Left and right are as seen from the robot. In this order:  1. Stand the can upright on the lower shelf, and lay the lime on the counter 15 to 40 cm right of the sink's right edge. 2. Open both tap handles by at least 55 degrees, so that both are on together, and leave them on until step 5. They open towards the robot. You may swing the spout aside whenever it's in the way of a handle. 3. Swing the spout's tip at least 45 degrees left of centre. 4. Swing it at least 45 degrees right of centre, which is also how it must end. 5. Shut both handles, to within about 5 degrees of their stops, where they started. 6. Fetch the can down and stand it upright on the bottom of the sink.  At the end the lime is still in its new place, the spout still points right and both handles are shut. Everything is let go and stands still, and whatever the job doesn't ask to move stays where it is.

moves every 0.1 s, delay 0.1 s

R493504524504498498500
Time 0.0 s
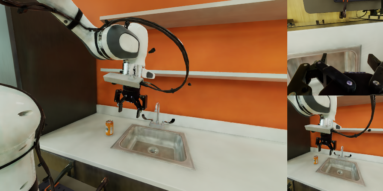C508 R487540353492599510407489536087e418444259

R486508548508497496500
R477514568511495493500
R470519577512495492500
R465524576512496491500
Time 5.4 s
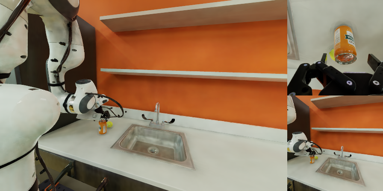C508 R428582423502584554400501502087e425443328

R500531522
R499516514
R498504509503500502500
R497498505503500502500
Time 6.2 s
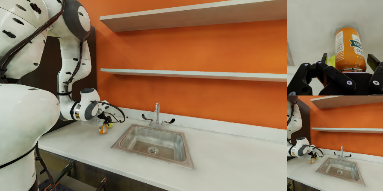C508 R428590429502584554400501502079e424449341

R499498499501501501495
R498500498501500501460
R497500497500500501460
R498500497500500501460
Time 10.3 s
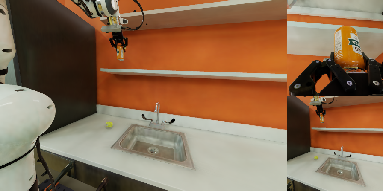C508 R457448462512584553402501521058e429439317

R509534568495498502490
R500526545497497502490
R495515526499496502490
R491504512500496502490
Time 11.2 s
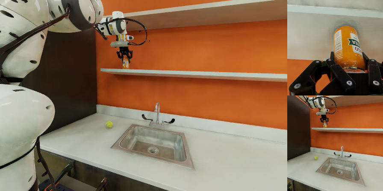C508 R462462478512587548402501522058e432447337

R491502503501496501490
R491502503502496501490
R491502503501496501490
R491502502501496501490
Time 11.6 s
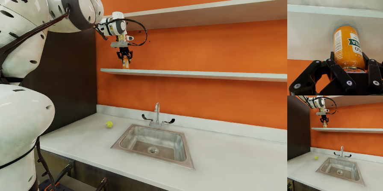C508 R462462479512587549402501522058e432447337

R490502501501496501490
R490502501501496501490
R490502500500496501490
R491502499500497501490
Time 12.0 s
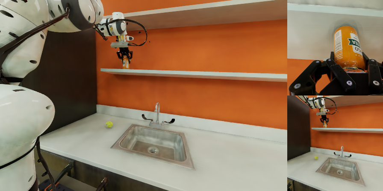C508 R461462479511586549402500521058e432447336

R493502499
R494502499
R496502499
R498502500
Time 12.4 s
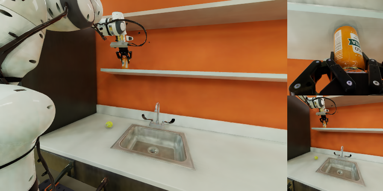C508 R459462479510586550402500519058e432446336

R500502500
R501502500
R501502500
R501502500
R501502500
R500502500
R500502500
R501502500
R501502500
R501501500499500500530
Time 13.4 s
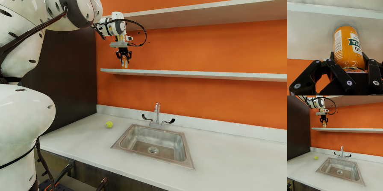C508 R459462479509586550402500519058e432446335

R501499500499500500530
R500497500499500500530
R501491501500500500522
R497485483501500500513
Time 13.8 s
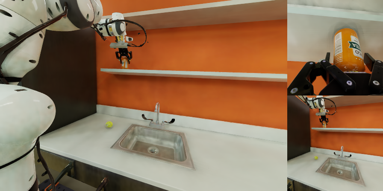C508 R459464479509587548402500519079e432446335

R494480464
R490482442
R486484424501499500500
R483499415501498499500
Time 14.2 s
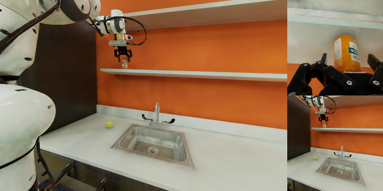C508 R457462469508588547402499519087e430442325

R481515412501497499500
R480542431501497499500
R480564451501497498500
R481579473501497498500
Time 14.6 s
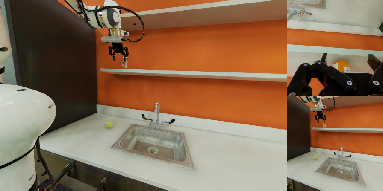C508 R452471448506589545401498516087e427436305

R483584488501497498500
R484583496501497497500
R485578500502497497500
R485574502502497497500
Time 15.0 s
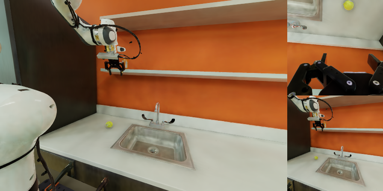C508 R447501444504591542401498514087e426435299

R485572505502497497500
R485572508502497497500
R485572511502497498500
R485573513502497498500
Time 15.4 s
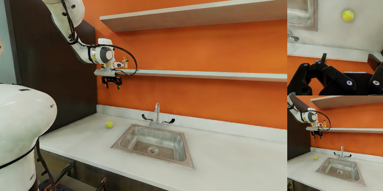C508 R442528441503592540401498512087e426436303

R485574515502497498500
R485574516502497498500
R484575518502497498500
R484576519502497499500
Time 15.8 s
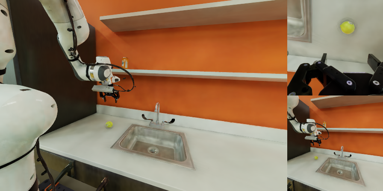C508 R439551440503592538400499509087e427437313

R483577521502497499500
R483578522502497499500
R482579523502497500500
R486554523
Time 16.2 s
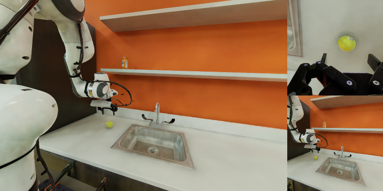C508 R435576439502593536400500506087e427443329

R490528525503500500500
R493504527504500500500
R494490528504500500500
R496486526505500500500
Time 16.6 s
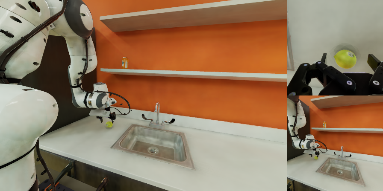C508 R433590439502594535400500504087e427449340

R497487524504501500500
R497491519503501500500
R498496512
R499501505
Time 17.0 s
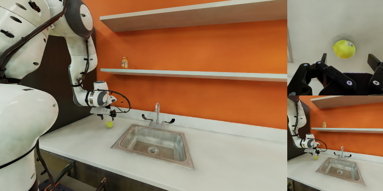C508 R432586445502592539400500505087e427449341

R501503501
R501503499
R501502499
hold
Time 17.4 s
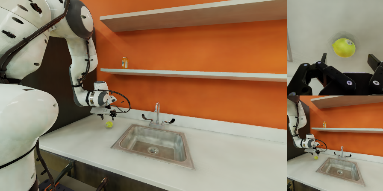C508 R432587445502592539400500505087e427449341

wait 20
R499499500
hold
hold
hold
hold
hold
hold
hold
hold
hold
hold
hold
R501516506
R501531513
R501546520
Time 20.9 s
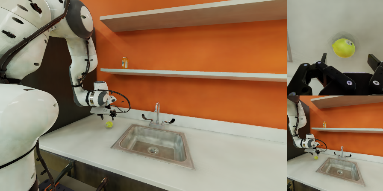C508 R432587445502592538400500505087e427450342

R502556528
R502547527
R502534523
R501520517503500500500
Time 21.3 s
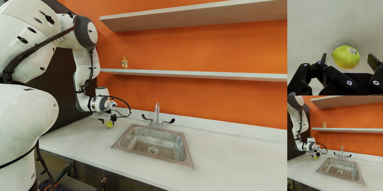C508 R432600449502593536400500505087e427457351

R501510513503500500500
R500505510503500501500
R500504508503500501500
R500505507503500501493
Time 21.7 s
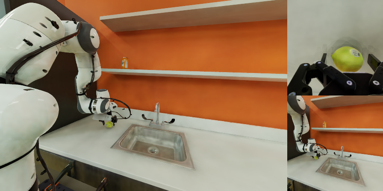C508 R432601451502593536400500505087e427460354

R500506507503500501493
R500506506502500501488
R500505504501500501494
R500503503501500500460
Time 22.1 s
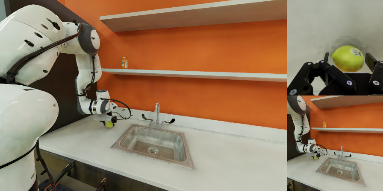C508 R432603452502592538400500505073e427461354

R499500502501500500460
R499498500500499500460
R499498498500500500460
R499499497499500500460
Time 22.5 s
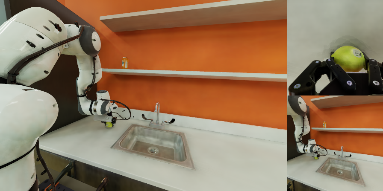C508 R432603453502592539400500505059e428462355

R500499497499500500460
R500499497499500500460
R500499497
R500499497
R500499497
R500499497
R500499497
R500499497
R500498497
R500498497
R500498498
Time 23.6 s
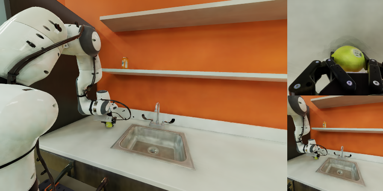C508 R432603453502592539400500505059e428461355

R500498498
hold
hold
hold
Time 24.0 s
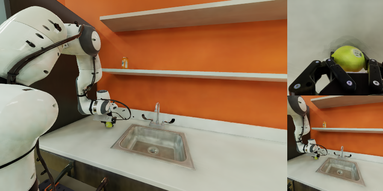C508 R432603452502592538400500505059e428461355

hold
hold
hold
hold
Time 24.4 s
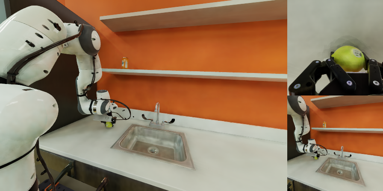C508 R432602452502592538400500506058e428461354

R511482496
R521465491
R537453484
R548447477500501499490
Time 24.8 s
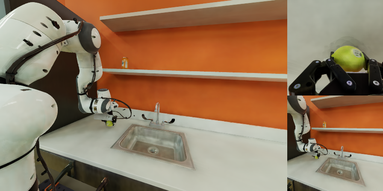C508 R435598451502592539400499506058e430458351

R562456469500505498490
R570469462500509497490
R573483459500512498490
R575492459500513498490
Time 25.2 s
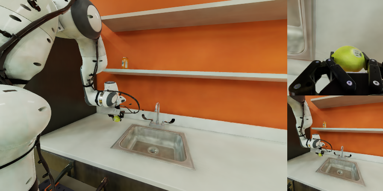C508 R457585442506592539401501514058e437449339

R578496461500514498490
R580496463501514497490
R581496465501514497490
R581495467502514497490
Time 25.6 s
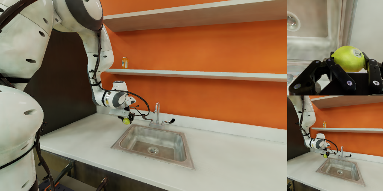C508 R480584429513592536404503529058e442447333

R581495468502514497490
R581495468502514497490
R582495469502513497490
R583496470503513497490
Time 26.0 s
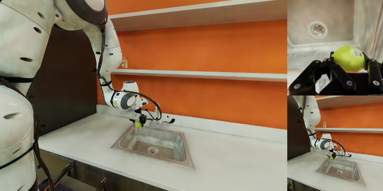C508 R504583417520592533410504543058e448446329

R585497472503513498490
R585499474503513498490
R585503476502513498490
R585507477501513499490
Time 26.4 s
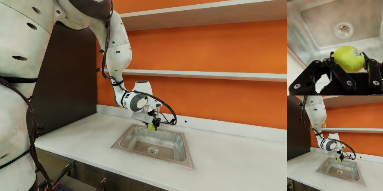C508 R525581406526591532416505555058e454447325

R586510478501513500490
R588512477501513500490
R590514476501513500490
R591515475502513500490
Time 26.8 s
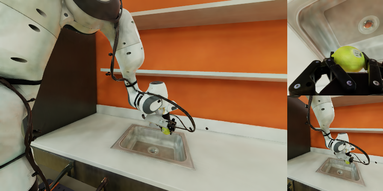C508 R551581394531591528426504568058e463451323

R592516475502513500490
R592517475502513499490
R593518475501513499490
R593518475501512499490
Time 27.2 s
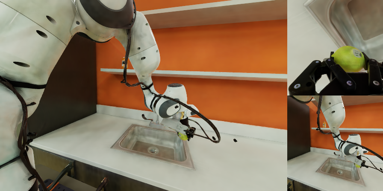C508 R575583383534590525437503578058e473458322

R594519474501513500490
R595519473502513500490
R596519472502513499490
R596520472502513499490
